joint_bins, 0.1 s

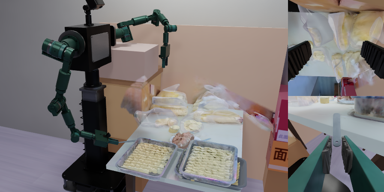R joints -112 101 91 -34 -22 -55 -4, 188 -116 6, 78 51 -37, 54 -84 -1, 16. L joints 158 -25 -137 -101 84 -64 -48, 362 478 453, -1 -1 -100, -5 100 -1, 80. Camera 960 -1608 967, -33 88 -34, 94 35 0

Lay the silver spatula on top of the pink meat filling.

127 128 128 125 128 130 128 0 128 128 128 128 128 128 128 255
